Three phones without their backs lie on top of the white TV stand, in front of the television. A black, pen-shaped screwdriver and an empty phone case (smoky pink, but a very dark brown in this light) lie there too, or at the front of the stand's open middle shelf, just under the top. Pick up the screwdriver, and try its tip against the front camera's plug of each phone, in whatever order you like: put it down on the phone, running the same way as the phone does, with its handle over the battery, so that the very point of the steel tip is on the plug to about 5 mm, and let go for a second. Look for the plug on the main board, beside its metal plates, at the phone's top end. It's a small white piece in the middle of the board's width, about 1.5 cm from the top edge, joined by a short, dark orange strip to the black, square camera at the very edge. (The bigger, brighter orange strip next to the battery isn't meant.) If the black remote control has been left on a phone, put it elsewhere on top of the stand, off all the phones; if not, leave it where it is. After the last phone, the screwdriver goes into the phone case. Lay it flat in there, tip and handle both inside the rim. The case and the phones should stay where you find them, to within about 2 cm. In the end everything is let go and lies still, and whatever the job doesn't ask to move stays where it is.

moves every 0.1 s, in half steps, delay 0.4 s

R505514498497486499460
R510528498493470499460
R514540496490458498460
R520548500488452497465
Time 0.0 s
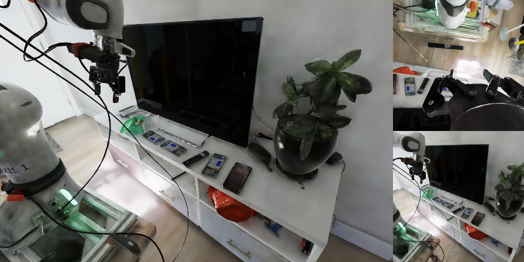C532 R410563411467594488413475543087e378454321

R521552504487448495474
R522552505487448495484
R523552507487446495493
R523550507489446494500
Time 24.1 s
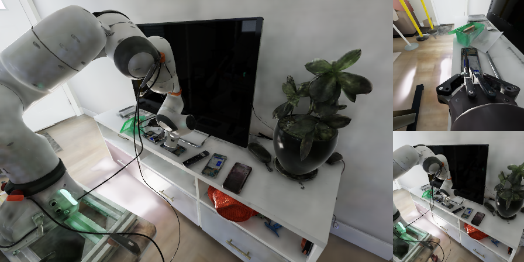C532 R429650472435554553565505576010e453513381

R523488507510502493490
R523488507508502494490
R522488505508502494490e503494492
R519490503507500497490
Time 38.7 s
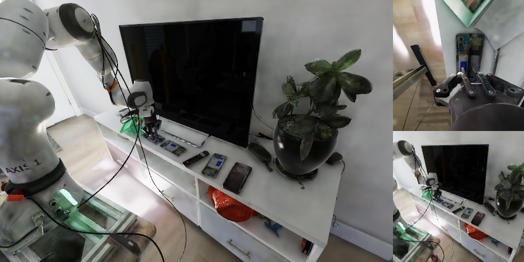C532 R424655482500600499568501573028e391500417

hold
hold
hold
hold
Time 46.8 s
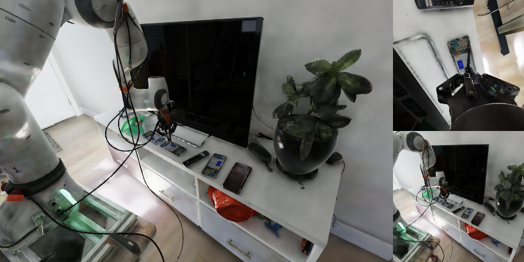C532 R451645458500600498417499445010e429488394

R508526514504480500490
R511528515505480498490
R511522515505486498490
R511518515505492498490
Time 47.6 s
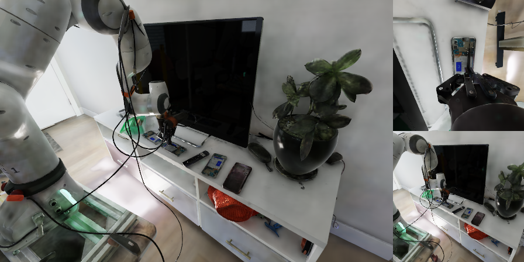C532 R451650456500600498434498425010e433491393

R510508508
R507506506
R502504504
hold
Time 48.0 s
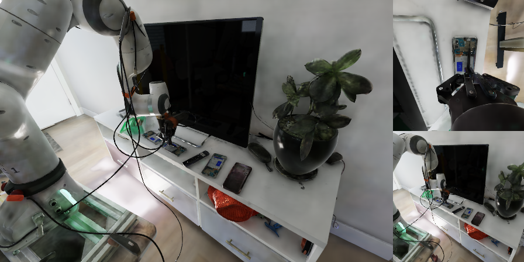C532 R451650456500600498435499424010e433492393

R497498503
R496496502
R498496501
hold
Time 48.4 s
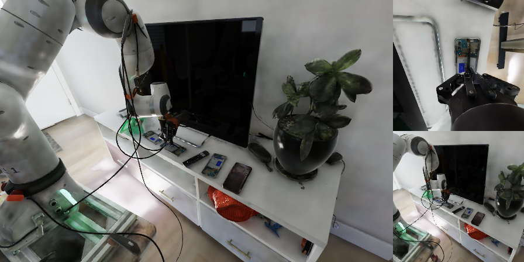C532 R453651457500600499435500424010e434493393

hold
hold
hold
hold
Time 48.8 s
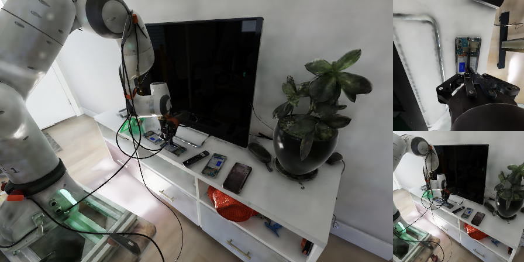C532 R453651457500600500435500424010e434494394

hold
hold
hold
hold
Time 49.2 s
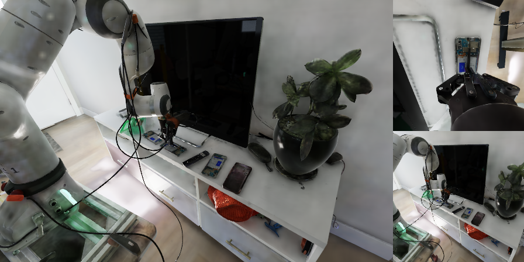C532 R453651457500600500435500424010e434494394

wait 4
R499504498
R498510501
R498514501
R497520503
R495526504
R496530506
R499528507
R500524509
R502520510
R502518510
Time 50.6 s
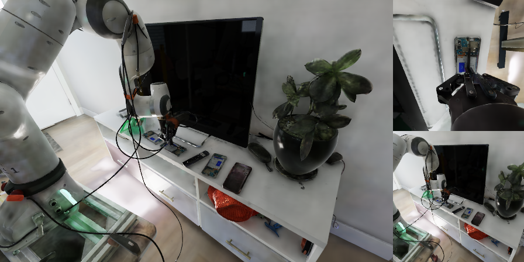C532 R452652457500600499435500424010e435494394

R502516510
R502516510
R503516507
R504512505
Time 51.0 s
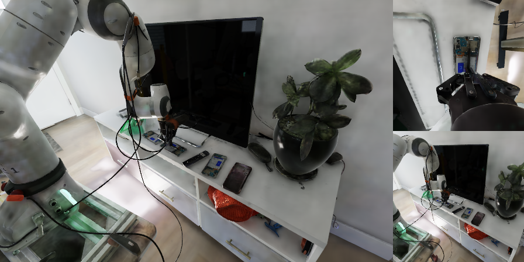C532 R452653457500600499435499424010e435495394

R504508505
R503502503
hold
hold
hold
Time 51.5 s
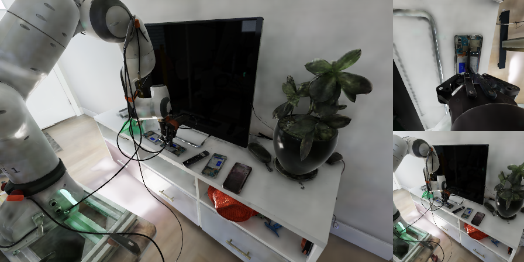C532 R452655458500600499435499424010e435496395

R499498498
R498498496
R498498496
R498498496
R498498496
R498498496
R498498496
R498498496
R497498499
R497498499
R497498499
R499496498
R499496498500500500518
R499496498500500500518
R499496498500500500518
R499496498500500500509
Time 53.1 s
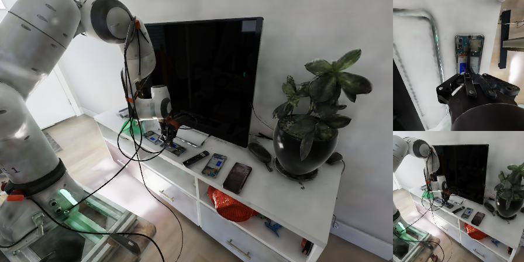C532 R452656458500600499435500424010e435497396

hold
hold
hold
hold
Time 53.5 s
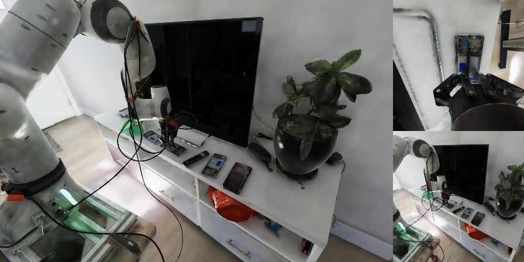C532 R452656458500600500435500424028e435497396

hold
hold
hold
R501504502
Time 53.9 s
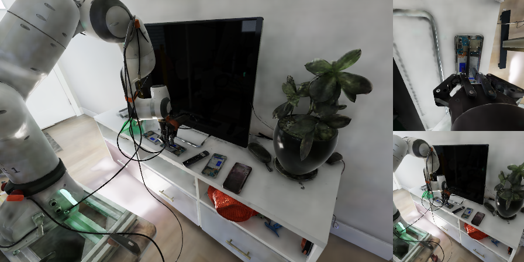C532 R452655458500600499435500424028e434496396

R501506502
R501506502
R501506502
R501506502
R501506502
R501506502
R501506502
R501506502
R501506502
R501504502
R501504502
R502502504
R502502504
R502502504
R502500504
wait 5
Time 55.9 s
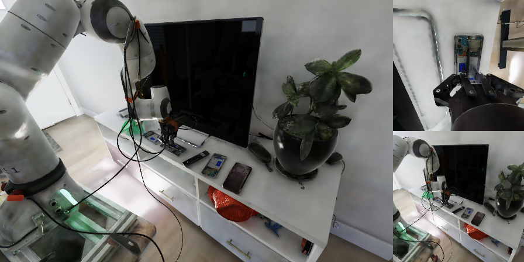C532 R452656458500600500435500424028e435497396

R500500500500500500472
R500500500500500500472
R500500500500500500475
R500500500500500500485
R500500500500500500490
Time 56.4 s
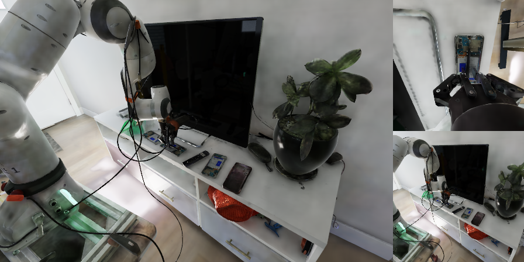C532 R452656458500600500435500424026e435497396

R500500500500500500490
R500500500500500500490
hold
hold
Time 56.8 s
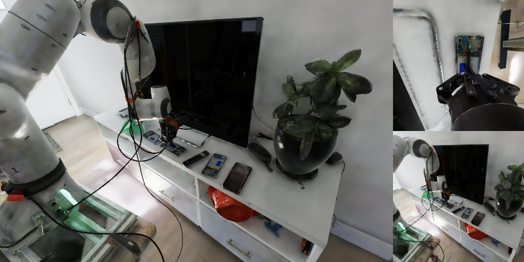C532 R452656458500600500435500424010e435496395

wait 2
R514460492500504500490
R528420483500506500490
R551416466500520500490
R564424447498532501490
R547446444495528504490
R543466439495534504490
R543480439495540504490
R553484437495546504490
R562484433495550504490
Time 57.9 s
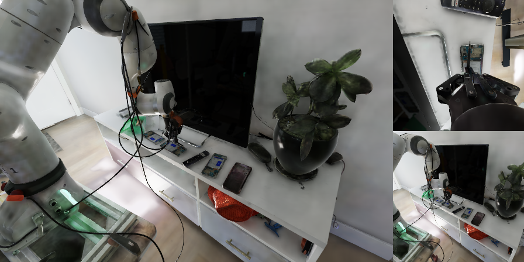C532 R462648457502600502428503431010e436492391

R571484433495552504490
R574482436497552503490
R575482438496552502490
R574484440496552502490
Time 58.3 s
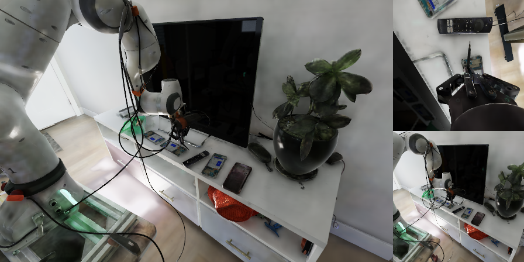C532 R471646450501600501415502447010e438490387

R573486443495552504490
R572486446495552504490
R572488446497552503490
R575492447497552503490
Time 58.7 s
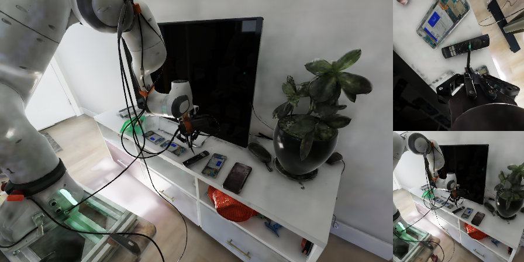C532 R483646441501600501404502471010e441490382

R572496446498552505490
R573500447498552505490
R549502463498538505490
R544506467498534505490
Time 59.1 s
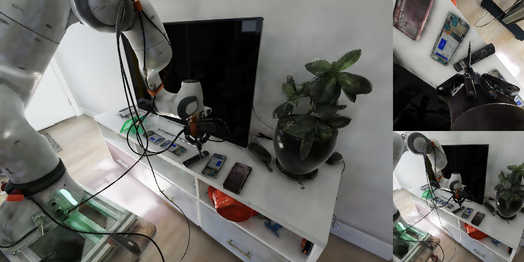C532 R496645433502600501400502497010e444491379

R538506472499534507490
R538506472499534507490
R526504480499524507490
R517516484498520505490
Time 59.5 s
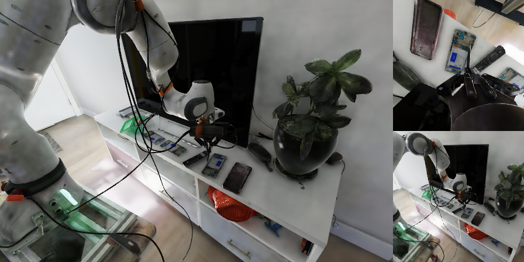C532 R507644425503600500402503520010e446492377

R507524490498518505490
R503528492498518505490
R501528493498516505490
R504524494498514505490
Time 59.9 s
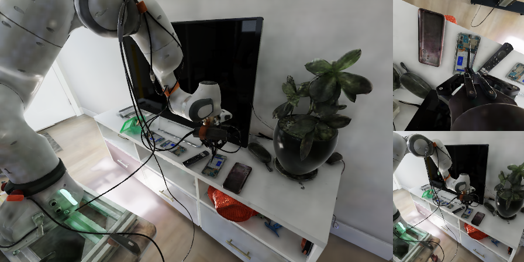C532 R513644422502600500406502533010e448494376

R505522496500514504490
R503520497500512504490
R503520497499512503490
R501516497499510503490
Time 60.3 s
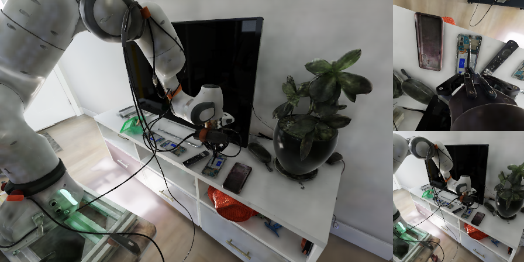C532 R515648420502600500408501540010e449496376

R499510498499508503490
R499506498
R497502499
hold
